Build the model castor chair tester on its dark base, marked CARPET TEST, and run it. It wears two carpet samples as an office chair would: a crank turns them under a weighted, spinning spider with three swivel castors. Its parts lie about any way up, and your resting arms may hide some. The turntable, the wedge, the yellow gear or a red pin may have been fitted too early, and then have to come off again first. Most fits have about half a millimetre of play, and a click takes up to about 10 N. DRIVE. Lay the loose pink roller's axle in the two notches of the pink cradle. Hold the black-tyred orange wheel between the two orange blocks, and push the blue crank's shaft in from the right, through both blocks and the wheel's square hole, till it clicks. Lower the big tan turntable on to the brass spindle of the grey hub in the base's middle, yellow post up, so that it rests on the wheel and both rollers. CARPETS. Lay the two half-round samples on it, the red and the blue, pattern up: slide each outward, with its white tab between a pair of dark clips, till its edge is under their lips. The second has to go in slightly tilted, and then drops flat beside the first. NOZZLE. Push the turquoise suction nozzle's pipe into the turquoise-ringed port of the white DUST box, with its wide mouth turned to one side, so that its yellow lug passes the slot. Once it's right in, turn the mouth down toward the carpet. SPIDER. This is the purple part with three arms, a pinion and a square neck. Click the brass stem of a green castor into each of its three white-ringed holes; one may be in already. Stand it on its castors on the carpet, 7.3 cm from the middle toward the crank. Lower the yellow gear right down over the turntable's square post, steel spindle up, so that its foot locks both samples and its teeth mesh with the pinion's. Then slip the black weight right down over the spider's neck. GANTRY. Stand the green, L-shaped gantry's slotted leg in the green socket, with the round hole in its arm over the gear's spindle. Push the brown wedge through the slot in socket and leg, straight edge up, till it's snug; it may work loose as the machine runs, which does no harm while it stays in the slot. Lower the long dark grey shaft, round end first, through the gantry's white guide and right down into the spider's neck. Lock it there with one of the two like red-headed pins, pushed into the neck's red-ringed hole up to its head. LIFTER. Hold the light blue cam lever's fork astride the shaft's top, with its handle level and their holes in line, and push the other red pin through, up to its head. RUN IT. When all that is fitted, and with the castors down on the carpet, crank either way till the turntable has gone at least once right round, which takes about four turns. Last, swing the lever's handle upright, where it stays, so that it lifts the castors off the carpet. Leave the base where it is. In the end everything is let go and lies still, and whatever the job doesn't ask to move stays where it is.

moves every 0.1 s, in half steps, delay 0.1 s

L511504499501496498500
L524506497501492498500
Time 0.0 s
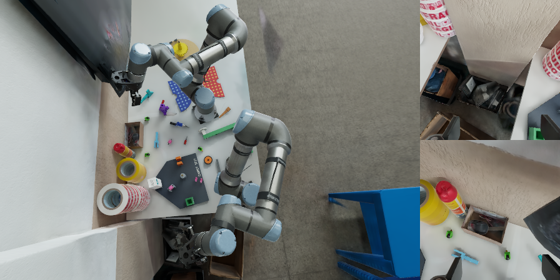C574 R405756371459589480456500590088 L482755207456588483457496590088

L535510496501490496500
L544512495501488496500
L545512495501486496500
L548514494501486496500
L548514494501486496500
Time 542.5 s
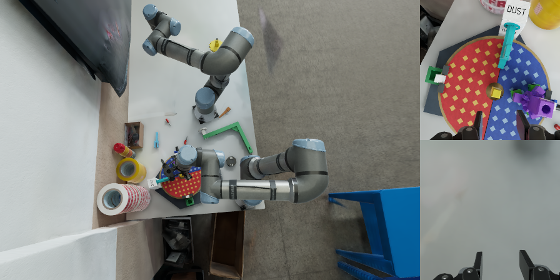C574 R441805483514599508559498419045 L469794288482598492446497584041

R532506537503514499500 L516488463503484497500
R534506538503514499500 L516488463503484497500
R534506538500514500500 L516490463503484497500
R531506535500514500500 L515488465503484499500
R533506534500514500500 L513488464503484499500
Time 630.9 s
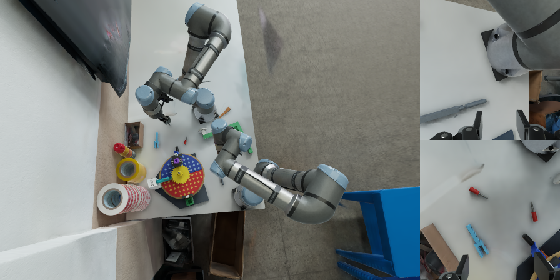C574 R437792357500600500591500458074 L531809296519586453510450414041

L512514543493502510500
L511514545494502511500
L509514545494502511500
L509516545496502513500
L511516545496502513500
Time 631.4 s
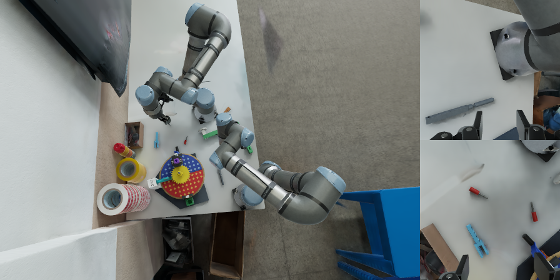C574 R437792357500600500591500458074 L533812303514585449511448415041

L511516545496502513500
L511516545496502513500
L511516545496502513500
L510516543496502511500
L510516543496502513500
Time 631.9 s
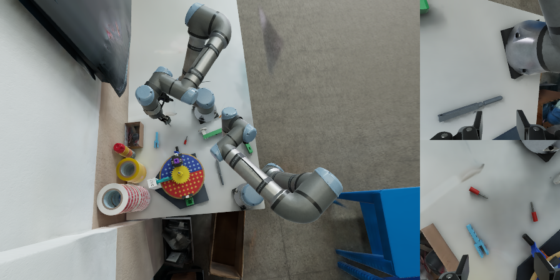C574 R437792357500600500591500458074 L534814309508585447514447416041

L510516543496502513500
L511516545498502514500
L511516545498502514500
L510516547498502514500
L510516547497502516500
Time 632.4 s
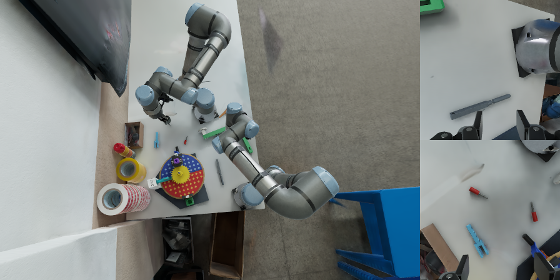C574 R437792357500600500591500458074 L536817316501584446517446417041

L510516547497502516500
L510516543497502516500
L510516543499502516500
L507518544499502516500
L507518544501502517500
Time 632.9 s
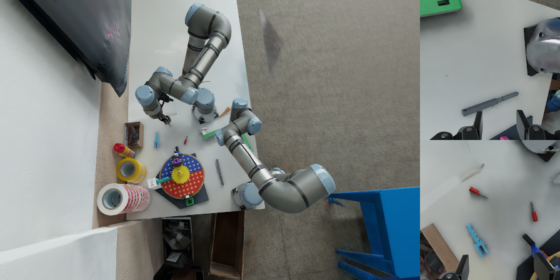C574 R437792357500600500591500458074 L537819323494583444520446418041

L508518547501502517500
L508518547501502517500
L508518547501502517500
L508518547501502517500
L508516542502502515500
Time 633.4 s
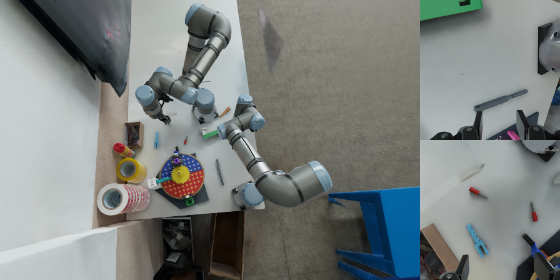C574 R437792357500600500591500458074 L539822329486582445524449418041

L506518542503502518500
L506518542503502518500
L505518544505502518500
L505520545505502518500
L505520545504502520500
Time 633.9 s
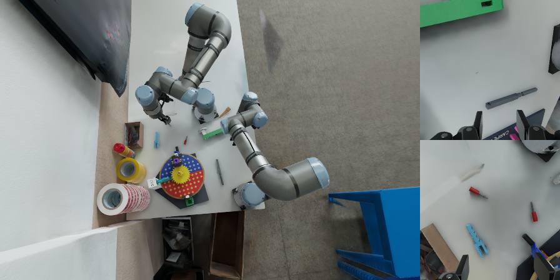C574 R437792357500600500591500458074 L540824335479581446527451417041

L505520545504500520500
L506518542505500518500
L503518543505500518500
L503518543507502519500
L501520544508502521500
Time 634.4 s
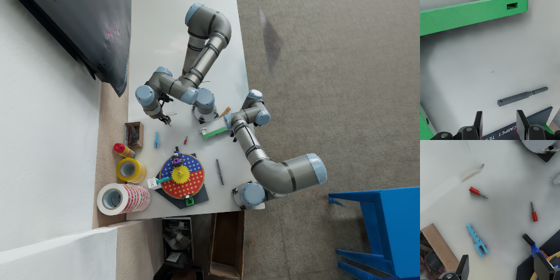C574 R437792357500600500591500458074 L540828342470580448532457416041

L501520544508502521500
L500522546507502523500
L501520542508502521500
L499520544508502521500
L497520543510502522500
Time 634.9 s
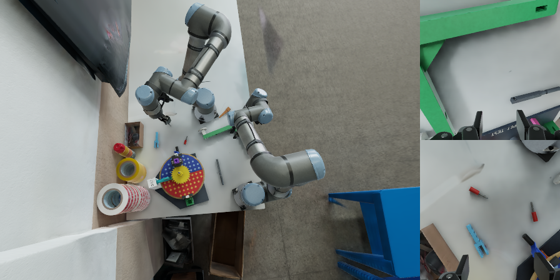C574 R437792357500600500591500458074 L540831349461578451536464414041

L496522545512502523500
L494522544511502524500
L494522544511500524500
L493522542511500524500
L491522541512500523500
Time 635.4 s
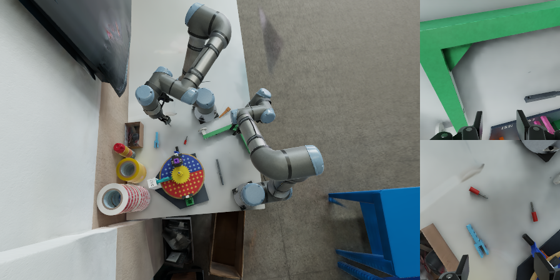C574 R437792357500600500591500458074 L540834355451575455539473412041

L492520537512502523500
L491518535512502521500
L492516531511502518500
L492516527510502516500
L493514523508500515500
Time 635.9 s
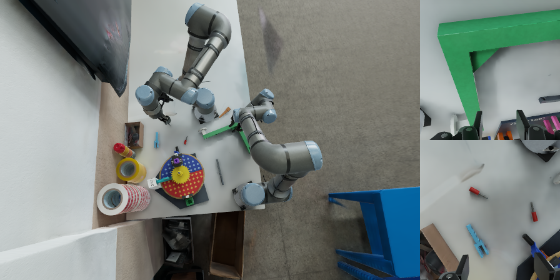C574 R437792357500600500591500458074 L538837360444572460541482410041

L493514521508500513500
L492512518507500513500
L493510517507502511500
L493510515505502510500
L494508513505502510500
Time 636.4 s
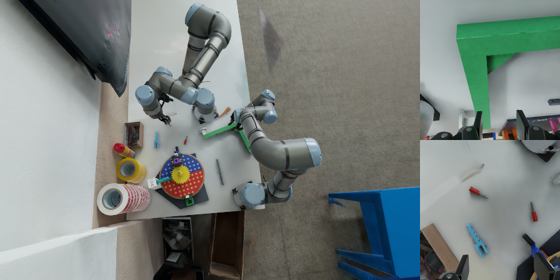C574 R437792357500600500591500458074 L537839364438569463542489410041

L494508511506500508500
L494508511504500508500
L495508509504500508500
L495506509505500506500
L496506507505500506500
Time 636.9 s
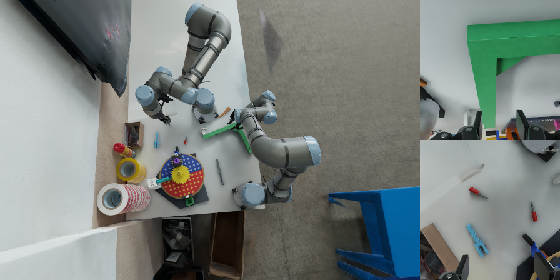C574 R437792357500600500591500458074 L536840365435568465542493409041

L496504507503500505500
L496504505503500505500
L498504506
L498504508503502505500
L498504508503502505500
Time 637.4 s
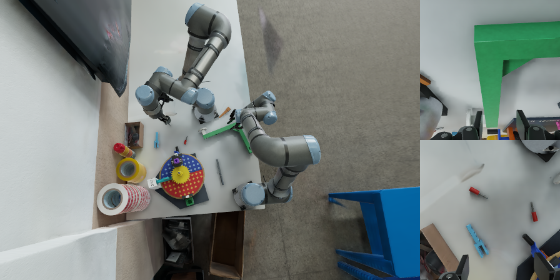C574 R437792357500600500591500458074 L536841366433566466542496409041

L498504508503502505500
L496506505503500505500
L496506505503500505500
L496506505
L499504504
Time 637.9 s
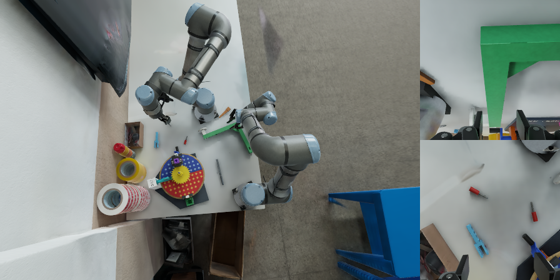C574 R437792357500600500591500458074 L535841367432565467541498409041

L499502504
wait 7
L493508496
L484516491
L476524488502500501500
L469530484
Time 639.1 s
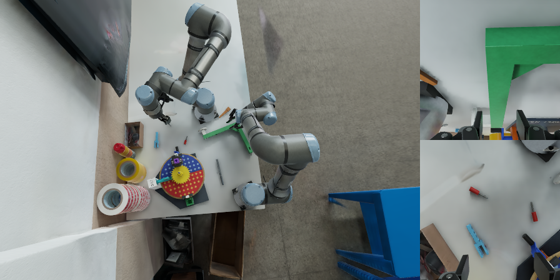C574 R437792357500600500591500458074 L534842368431565468541499409041

L471526485
L473526485
L473524485
L475524486
L475522486
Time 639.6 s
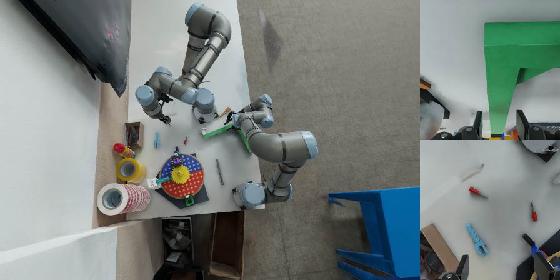C574 R437792357500600500591500458074 L530846366431565469541500409041

L477522486
L478520489
L484514491
L486514491
L488512492
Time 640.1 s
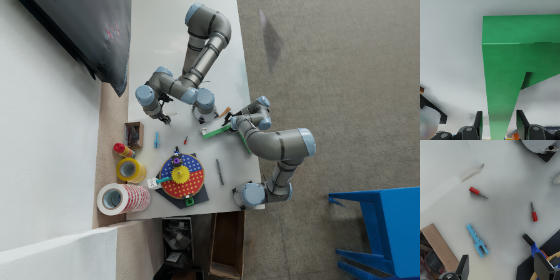C574 R437792357500600500591500458074 L527849365431565469541500409041

L488512492
L488512492
L488512492
L488510492
L490510493
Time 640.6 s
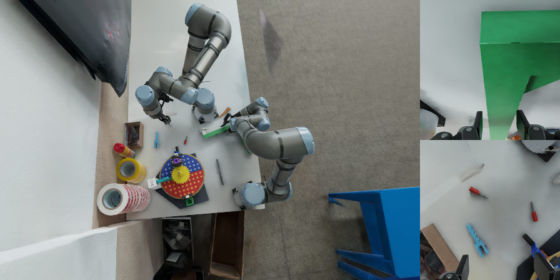C574 R437792357500600500591500458074 L526851364431565469541500409041

L490508493
L492508493
L492508493
L493506496
L493506496
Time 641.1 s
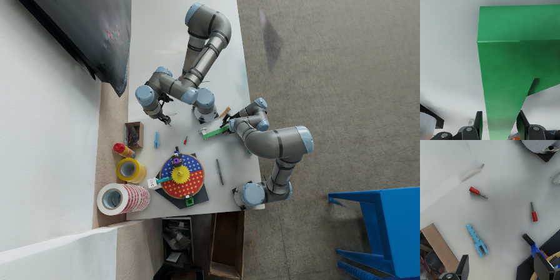C574 R437792357500600500591500458074 L524852363431565469541500409041

L493506496
L494506494
L494506494
L494506494
L494508494
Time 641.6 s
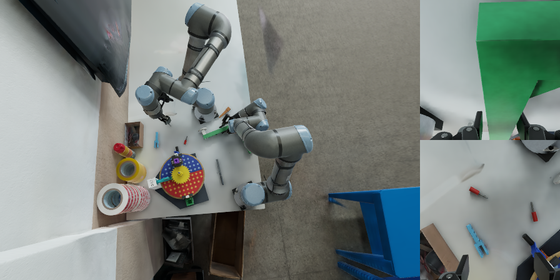C574 R437792357500600500591500458074 L524853363431565469541500409041

L493508496
L493508496
L493506496
L495504496
L497502497
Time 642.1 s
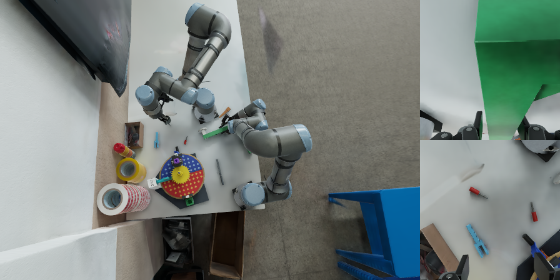C574 R437792357500600500591500458074 L523853363431565469541500409041

L497502495501500498460
L499500496501500498460
L499500497501500498460
hold
L500498500500500500468
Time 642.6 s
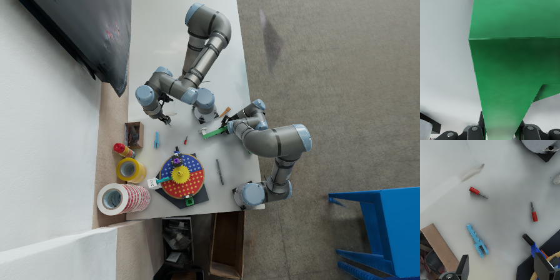C574 R437792357500600500591500458074 L522854362431565469541500409030

L500500500500500500473
L500500500500500500473
L500500500500500500473
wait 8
L500470500
L500440500
L491408489507506498490
L484386478513512493490
L470374455524522489490
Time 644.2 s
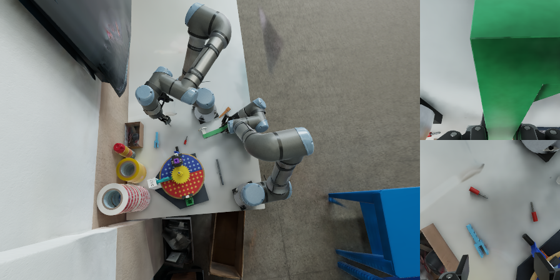C574 R437792357500600500591500458074 L522848362431566470541501409027

L458368439535530484490
L452368426541536482490
L446368418544538480490
L445372416546540479490
L445376414548542480490
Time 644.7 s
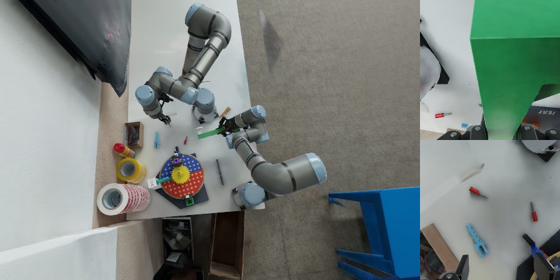C574 R437792357500600500591500458074 L516828353435576492528513405027

L447386416548542481490
L448392419548542481490
L453402424545538485490
L455410429542536486490
L460422435540532487490
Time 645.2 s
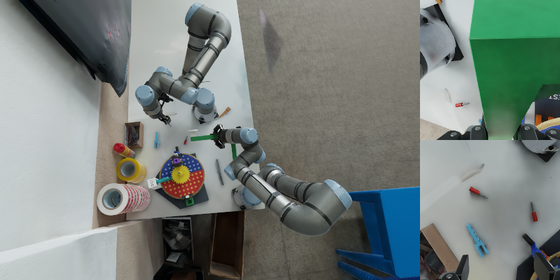C574 R437792357500600500591500458074 L507812340446581523511534407027

L462428440538530487490
L465436445535528488490
L466440449533526489490
L467442452533524489490
L466444454530524491490
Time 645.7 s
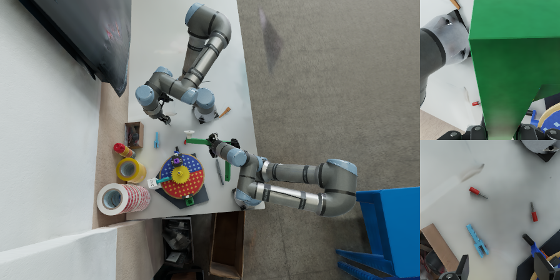C574 R437792357500600500591500458074 L502802330459579545501550413027

L466446454530524491490
L465446451533522489490
L464446449533524489490
L462446446535524488490
L464452449533522489490
